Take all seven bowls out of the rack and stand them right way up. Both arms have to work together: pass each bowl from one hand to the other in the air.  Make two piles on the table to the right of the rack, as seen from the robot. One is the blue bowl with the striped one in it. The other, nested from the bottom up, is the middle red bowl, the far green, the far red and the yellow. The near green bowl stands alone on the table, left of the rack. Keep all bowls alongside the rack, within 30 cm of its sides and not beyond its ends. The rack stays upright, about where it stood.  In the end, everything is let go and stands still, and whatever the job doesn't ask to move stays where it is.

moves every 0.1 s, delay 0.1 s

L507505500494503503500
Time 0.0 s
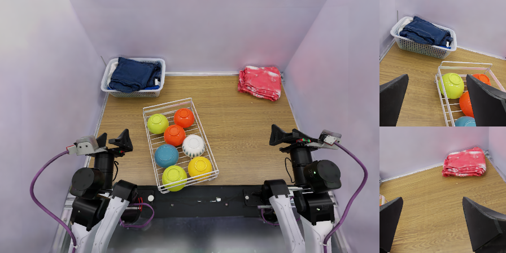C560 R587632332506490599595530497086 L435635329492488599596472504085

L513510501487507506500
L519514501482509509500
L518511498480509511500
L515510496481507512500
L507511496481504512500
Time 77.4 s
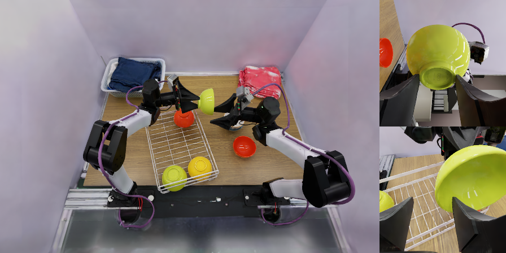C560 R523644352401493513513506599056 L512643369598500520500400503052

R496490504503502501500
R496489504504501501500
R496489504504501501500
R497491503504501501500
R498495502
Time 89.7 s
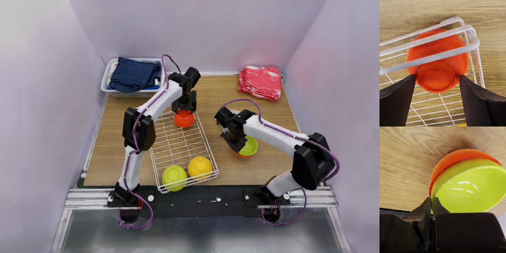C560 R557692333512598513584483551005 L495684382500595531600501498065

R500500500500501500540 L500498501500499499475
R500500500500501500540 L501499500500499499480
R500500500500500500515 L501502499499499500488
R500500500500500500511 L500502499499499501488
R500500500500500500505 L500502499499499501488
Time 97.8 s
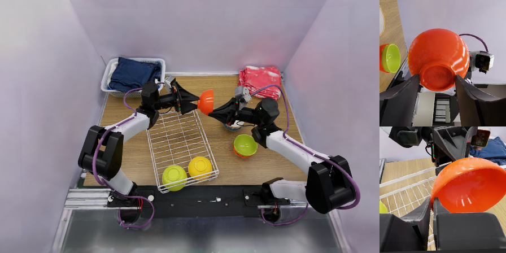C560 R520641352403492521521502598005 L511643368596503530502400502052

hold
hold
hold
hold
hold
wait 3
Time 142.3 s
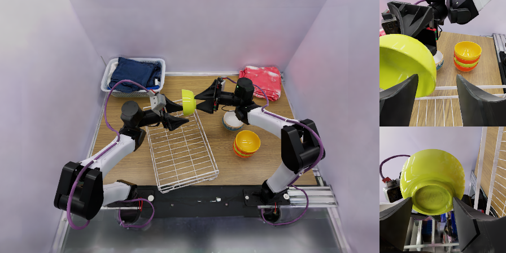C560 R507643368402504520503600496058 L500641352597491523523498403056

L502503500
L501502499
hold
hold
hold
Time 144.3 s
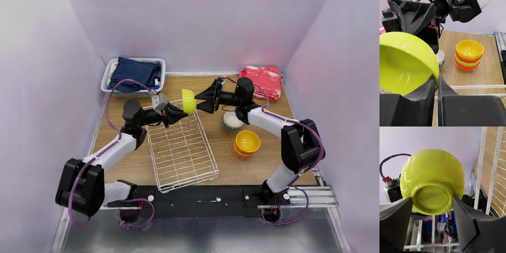C560 R507643368402504520503600496058 L500642353597492523523498403005

L500499497
L500499497
L500500498
L500500498
L500500498
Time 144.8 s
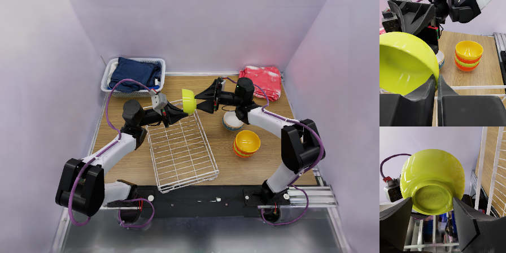C560 R507643368402504520503600495058 L500642353597491523523498403005

L500500498
L500500498
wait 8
R500501500501500500514
R500501500501500500514
R500501500500500500512
R500502500497500500500 L499501502
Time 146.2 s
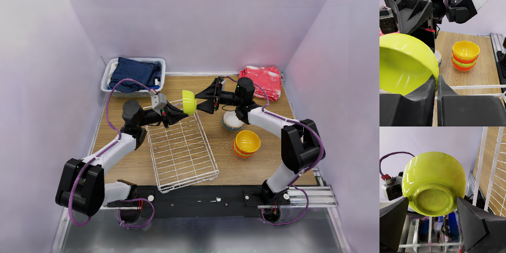C560 R507642368402503520503600500070 L500642352597491521521496402005

R500502500495500500500 L499501504502497501496
R500502500495500500500 L499501504502497501496
R500502500495500500500 L499501504502497501496
R512502498498502496500 L489504504496493505496
R524501495500504492500 L479508503490489509496
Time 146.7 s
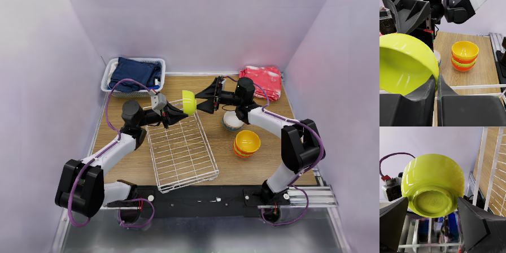C560 R507642368402503520503600500071 L500642351597491521520497402005

R535500490504507486500 L471509501486485512496
R543494485509508482500 L467510503484482514496
R543494479512508478500 L467512505481481516496
R541500477511508476500 L467515506480481517496
R539505480509508475500 L465518504479482517496
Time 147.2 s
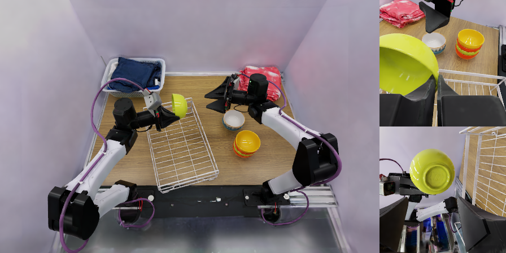C560 R520640367406517531519598506071 L491643350593507535536488408005

R540505481509508475500 L464520501478482517496
R540503481510508475500 L464519499479482517496
R540501479511508474500 L464516497480483517496
R540499479511508474500 L464515496481483517496
R540498479511508475500 L463514496481483517496
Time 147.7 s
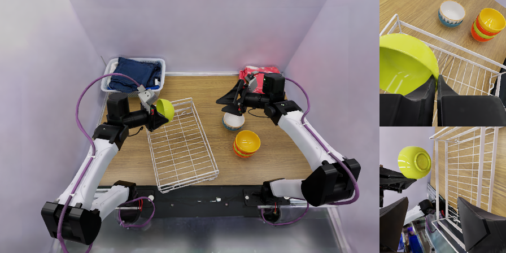C560 R532641363417535544544589512071 L480648350582532548556477420005

R541498480511509475500 L463515495481483516496
R541499480511509475500 L462517496480484516496
R540498480511509475500 L462519496479484516496
R540496481511509475500 L463519496479484517496
R541496481511509475500 L463519495480484517496
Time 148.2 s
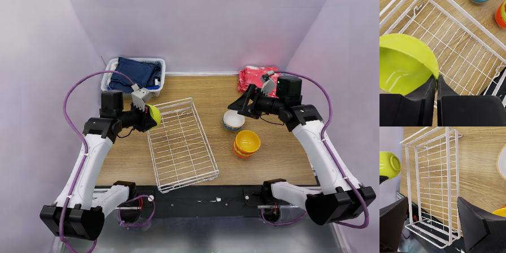C560 R547640357437550559571569516071 L467652348562558553576473441005

R541495482511509475500 L463518494481484517496
R542495482511510475500 L462518495481483516496
R542495482511510474500 L462518495481483516496
R542494483511510474500 L462519495481483516496
R541494483512510474500 L462519494481482516496
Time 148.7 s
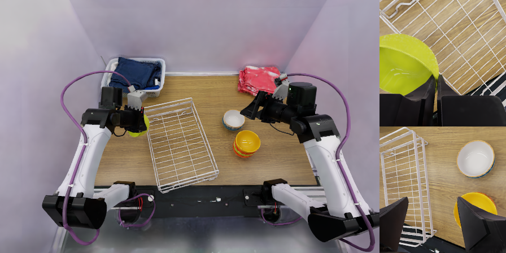C560 R560638351460556573589544514071 L455659346540579547589479461005

R539494484511509476500 L462520494480482516496
R537495484510509477500 L462521494480481516496
R534499485508508478500 L463523494481481516496
R530503486506507480500 L463525493481481516496
R528506487505507481500 L463528492481480516496
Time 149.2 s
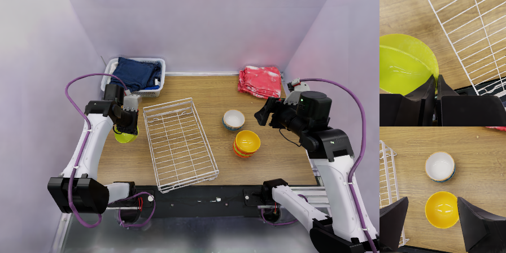C560 R573634347484551585598518508071 L443668344517593534598490481005

R528505488504507482500 L463532492480480516496
R520505491503505486500 L465537491481481516496
R513504494501503490500 L469539489482483515496
R507506496499501494500 L475533489485486512496
R504506498499500496500 L479528494489488510496
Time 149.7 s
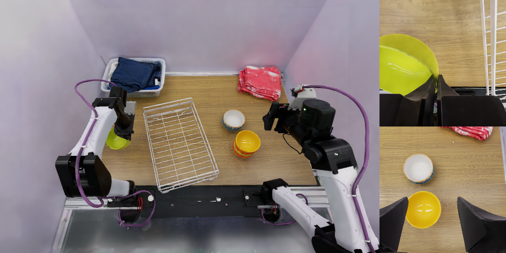C560 R580634344497547588600503502071 L433680342497599515600504499005

R502506497499500497500 L483524497492490508496
R502506497 L485524497493491507496
R501504498 L487522496493493507496
R500501498 L489517496494494506496
L490514496494494505496
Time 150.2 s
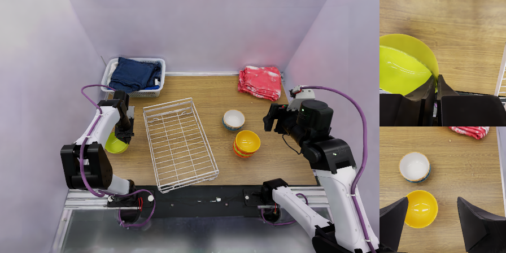C560 R581635344499548588600500501071 L429687342489599509599510506005

L491513495494495505496
L491514494494495505496
L491516493494495505496
L491515493494495504496
L492513494494495504496
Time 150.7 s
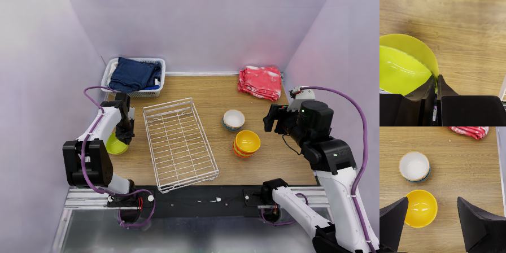C560 R581635343499548588600500502071 L428691342487599507599512508005

L492510495494495504496
L493508494495496504496
L493506493495496503496
L494505493495497503496
L494505493495497503496
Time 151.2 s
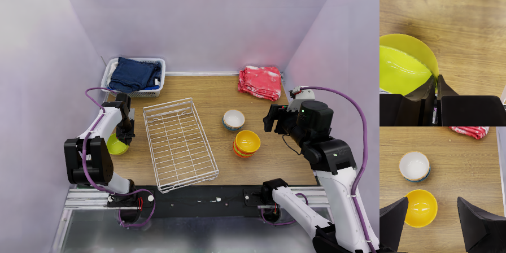C560 R581635343499548588600500502071 L428692343486599506599513509005

L494505493495497503496
L494504493495497503496
L496503493496498502496
L498501494497499501496
L499500496
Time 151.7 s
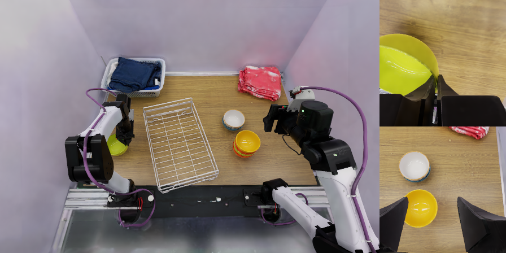C560 R581635343499548588600500502071 L426694342484599504598516511005

L500500497
L500500497
L501500498
hold
hold
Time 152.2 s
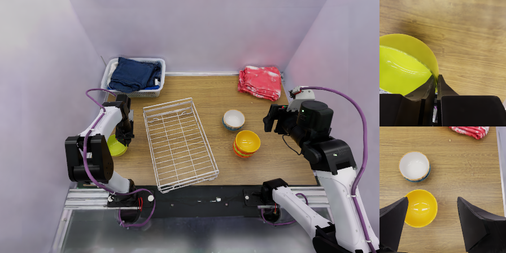C560 R581635343499548588600500502071 L426694342483599503598516511005

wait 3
L500505505503500500496
L500509509505500501496
L500511511506500501496
L500511513507500501496
L500509512506500501496
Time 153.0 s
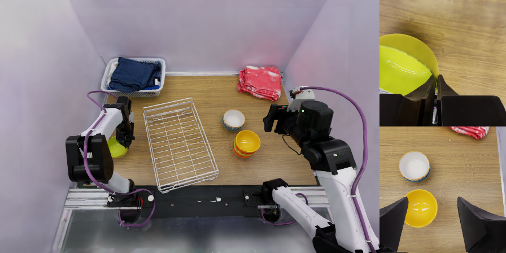C560 R581635343499548588600500502071 L426696340484599502598516511005

L500509509505500501496
L500507508505500501496
L501507506504500501496
L501506504503500501496
L501504505
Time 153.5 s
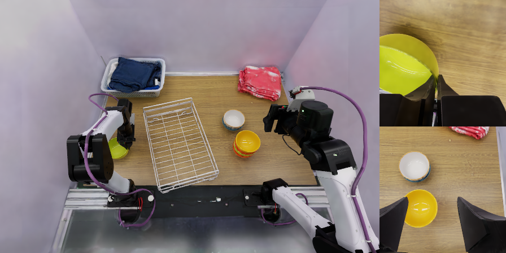C560 R581635343499548588600500502071 L426699340483599503598516512005

L501503504
L501503504
L501503504
L501503505
L501503505
L502503504
L502503505
L501503504
L501503504
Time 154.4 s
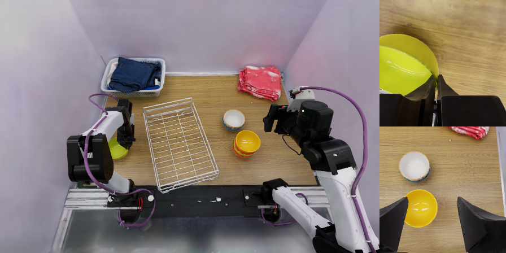C560 R581635343499548588600500502071 L426699340483598503598517512005

L501503504
L501503504502500500536
L501503504502500500536
L501502505502500500530
L500499507
L500499506
L501499504
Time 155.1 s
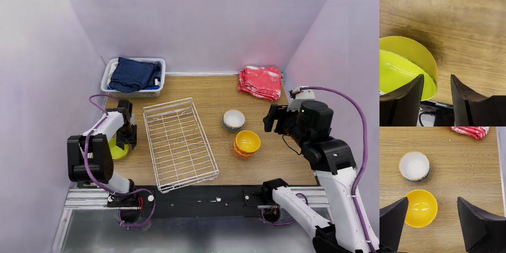C560 R581635343499548588600500502071 L426700340482598504598517513039

L501498503
L502485501
L504472499
L504454496
L504441491
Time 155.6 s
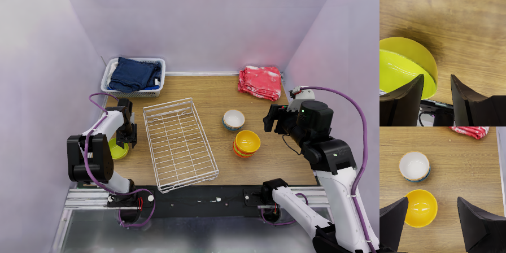C560 R581635343499548588600500502071 L426698342482598505598517513039

L501437484
L500439479
L500450476497500499500
L499457476496500499500
L498466478496500499500
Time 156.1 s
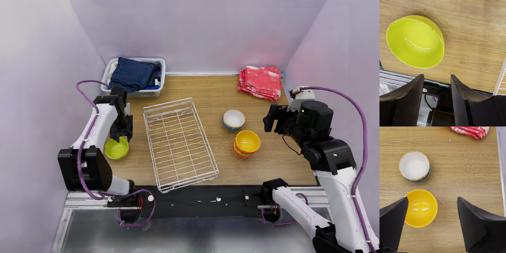C560 R581635343499548588600500502071 L426679341482598508598516513039

L499470481497501499500
L499479484
L499484488
L499489490
L499489493
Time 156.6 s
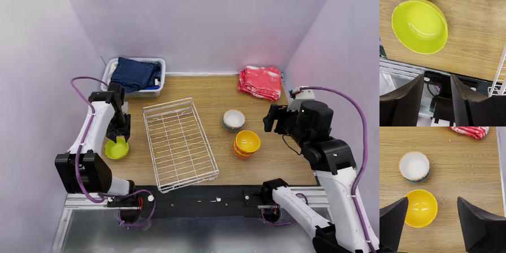C560 R581635343499548588600500502071 L426673337482598505598517513039

L499490494
L499490495
L499491496
L499494497
L500497498
